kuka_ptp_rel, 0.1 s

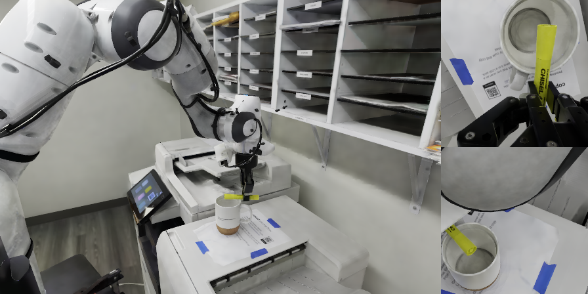R joints -8 34 10 -104 -8 138 49, 654 15 128, 0 0 -100, 69 73 0, 17. Camera -6 -462 586, 70 63 -33, 66 -75 -1

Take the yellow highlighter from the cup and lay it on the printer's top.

PTP_REL {A1 -0.49, A2 -1.31, A3 0.25, A4 -0.14, A5 0.33, A6 -1.05, A7 -0.84}
GRIP(0.0)
